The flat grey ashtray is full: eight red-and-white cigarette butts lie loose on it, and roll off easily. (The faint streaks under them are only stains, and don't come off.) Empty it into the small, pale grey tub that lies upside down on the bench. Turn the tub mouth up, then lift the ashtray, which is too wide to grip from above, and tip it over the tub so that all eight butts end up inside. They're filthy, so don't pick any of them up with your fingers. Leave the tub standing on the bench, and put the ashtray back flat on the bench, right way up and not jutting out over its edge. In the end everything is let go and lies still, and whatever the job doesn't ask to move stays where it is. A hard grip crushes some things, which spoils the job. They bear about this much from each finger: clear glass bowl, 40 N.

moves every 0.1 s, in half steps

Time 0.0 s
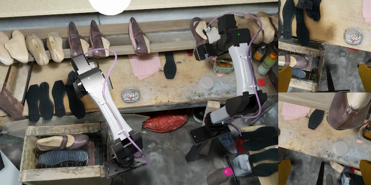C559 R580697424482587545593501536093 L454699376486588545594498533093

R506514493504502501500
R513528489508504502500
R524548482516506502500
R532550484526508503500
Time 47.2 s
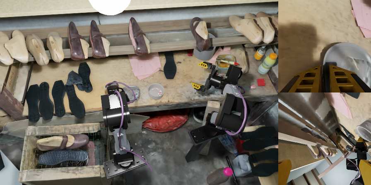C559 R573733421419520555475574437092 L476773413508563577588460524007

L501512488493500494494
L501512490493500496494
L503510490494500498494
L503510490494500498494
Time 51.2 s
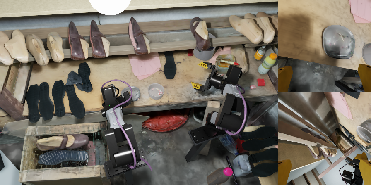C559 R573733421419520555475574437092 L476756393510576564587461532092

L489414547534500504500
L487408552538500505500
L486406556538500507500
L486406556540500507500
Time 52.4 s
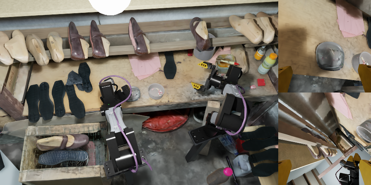C559 R573733421419520555475574437092 L474745399509565575588459525092

hold
hold
hold
hold
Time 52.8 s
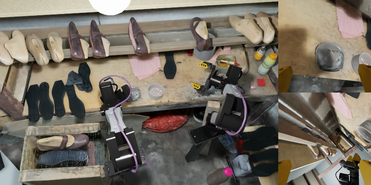C559 R573733421419520555475574437092 L474745399509565576588458525092

L499504498
L499504498
L499504498
L499504498
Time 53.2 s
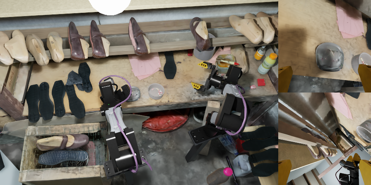C559 R573733421419520555475574437092 L474745399509565576587458525092

L499504498
L499504498
hold
hold
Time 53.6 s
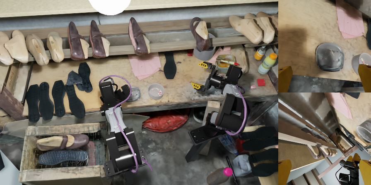C559 R573733421419520555475574437092 L474745399509565576587459525092

hold
hold
hold
hold
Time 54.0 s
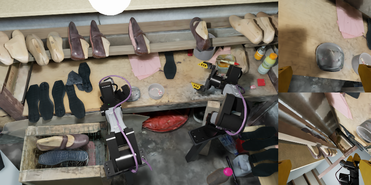C559 R573733421419520555475574437092 L474745399509565576587459525092

done
